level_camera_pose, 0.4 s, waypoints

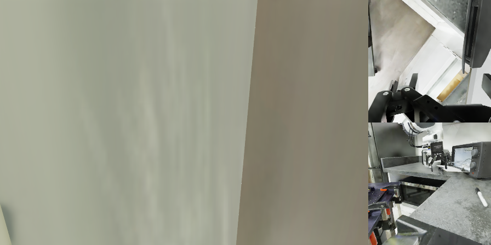R -106 505 748, -9 99 9, -71 -12 69, 88. Camera 546, 0 47 88, 100 0 0
R474626437491599509429488569088

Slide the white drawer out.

R480616434493600506408491539088
